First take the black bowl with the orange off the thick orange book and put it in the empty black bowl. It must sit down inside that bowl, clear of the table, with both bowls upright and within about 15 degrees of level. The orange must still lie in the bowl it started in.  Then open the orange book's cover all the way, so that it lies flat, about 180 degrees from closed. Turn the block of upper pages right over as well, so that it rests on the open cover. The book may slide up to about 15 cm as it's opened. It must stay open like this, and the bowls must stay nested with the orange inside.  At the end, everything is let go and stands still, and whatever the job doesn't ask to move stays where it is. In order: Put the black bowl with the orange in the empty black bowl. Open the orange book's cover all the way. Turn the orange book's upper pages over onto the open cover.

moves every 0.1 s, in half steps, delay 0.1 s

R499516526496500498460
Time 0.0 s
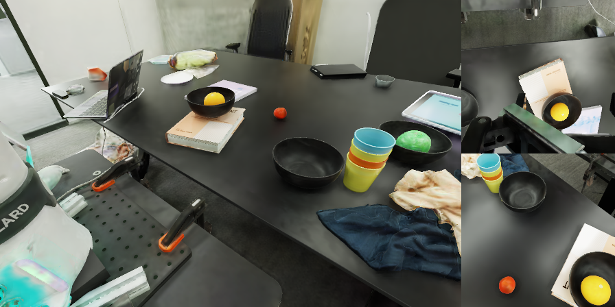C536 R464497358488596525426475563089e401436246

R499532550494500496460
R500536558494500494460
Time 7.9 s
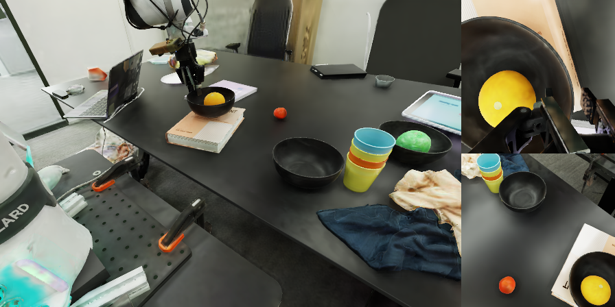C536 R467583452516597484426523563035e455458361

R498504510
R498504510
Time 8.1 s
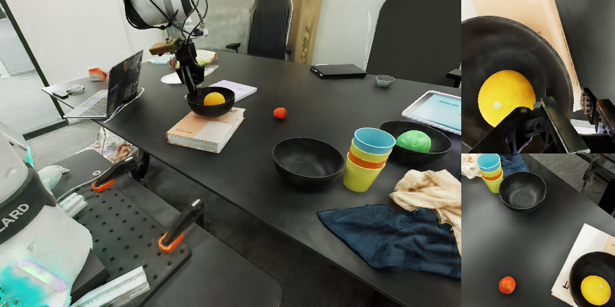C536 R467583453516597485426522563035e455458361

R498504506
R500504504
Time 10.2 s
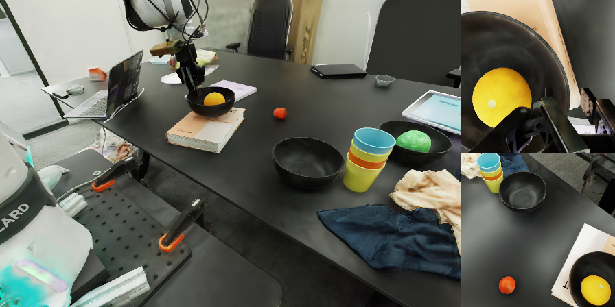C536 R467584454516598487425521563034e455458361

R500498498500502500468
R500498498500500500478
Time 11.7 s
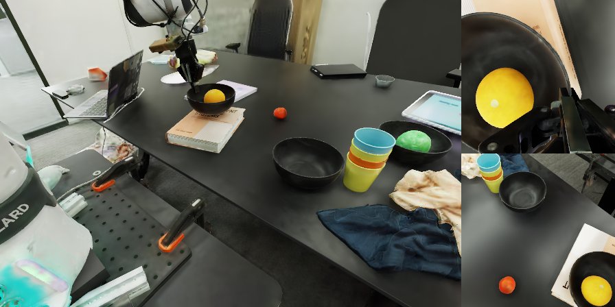C536 R468580453517598488426521564004e455455359

R568450408
R568470406
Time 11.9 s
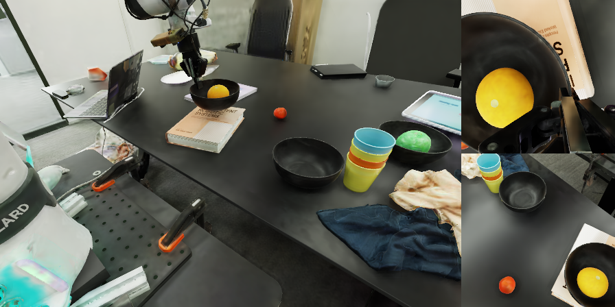C536 R473575449518598487427522565004e456450355

R546484425
R542490429
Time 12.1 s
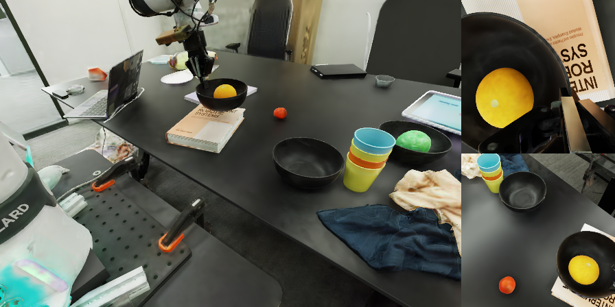C536 R479573443518597487427522565004e458446352

R542488431
R548486427
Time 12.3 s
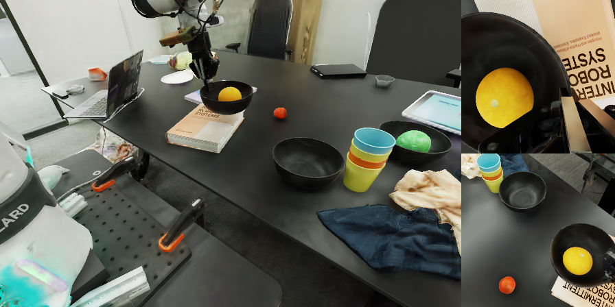C536 R482574438518597486427522565004e459443349

R540484439
R544484437
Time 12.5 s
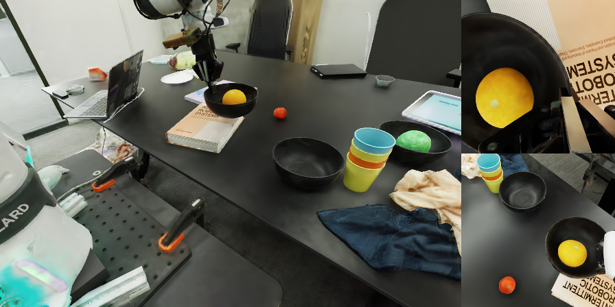C536 R486574432518597486427522565004e460441347

R546484437
R552484431
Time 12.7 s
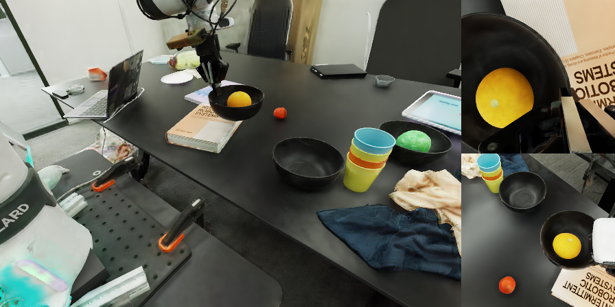C536 R490574428518597486427522565004e460439344

R543484443
R544484441
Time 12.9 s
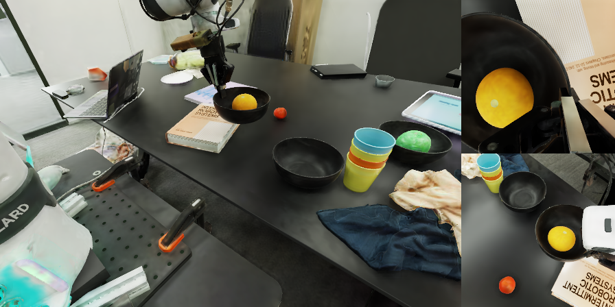C536 R494574423518597486427522565004e461437342

R546484439
R552484435
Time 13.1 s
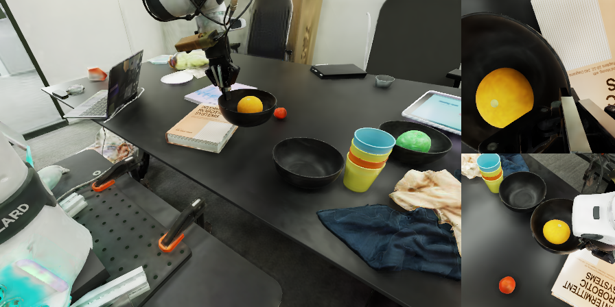C536 R498574418517597486427522565004e462436339

R543484447
R547484445
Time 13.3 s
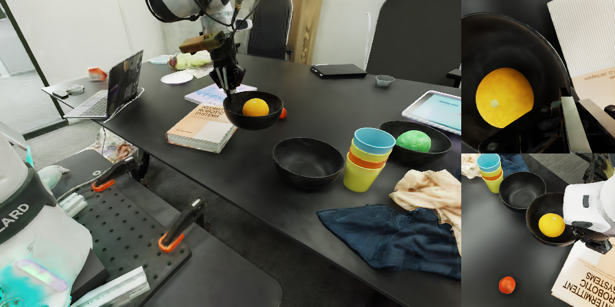C536 R502574413517597486427522565004e462434337

R549484443
R554486437
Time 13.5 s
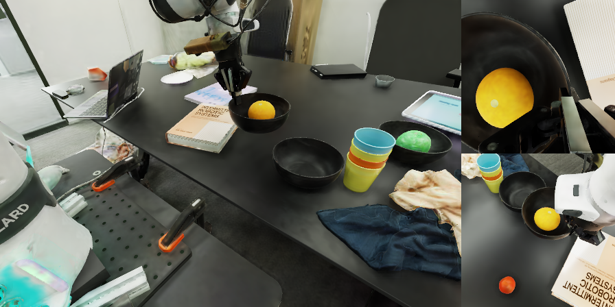C536 R505574409517597486427522565004e463433335

R545486449
R547486447
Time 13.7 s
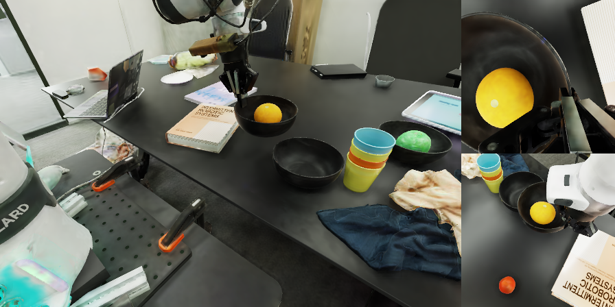C536 R509574404517598486427522565004e464432333

R549486445
R556486439
